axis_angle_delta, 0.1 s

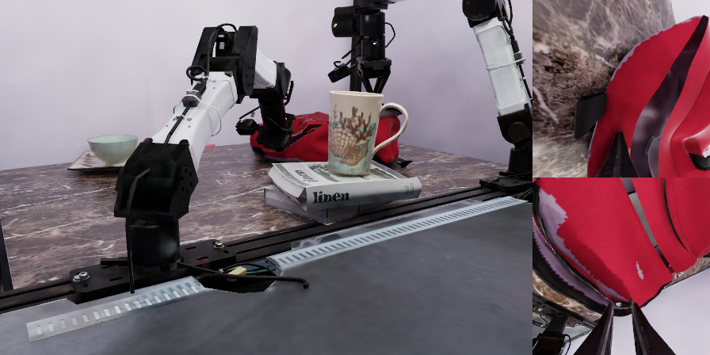R 351 -292 171, 5 -14 -99, 86 -50 12, 25. L 462 -81 32, 48 -44 -76, 37 -68 63, 0. Camera -552 563 269, 83 -49 -25, -51 -86 -1

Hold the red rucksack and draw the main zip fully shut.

right position: 0.0 0.0 0.0; gripper: 2.6
left position: -0.5 0.3 3.1; rotation: -0.73 -0.68 0.01 0.2
